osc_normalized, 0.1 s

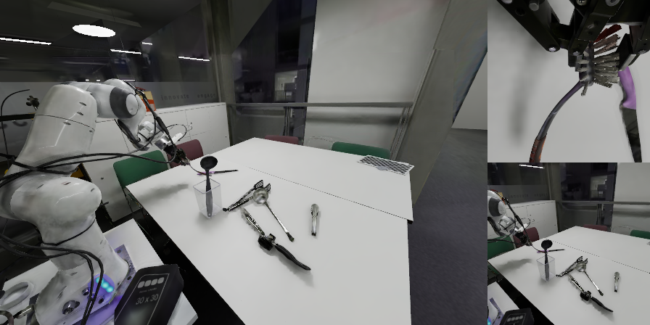R 551 403 159, 45 -39 -80, 81 57 17, 40. Camera 107 -589 586, 65 64 -41, 68 -73 -6

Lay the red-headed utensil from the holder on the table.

[0.014, 0.054, -0.114, -0.054, 0.005, 0.084, 0.99]
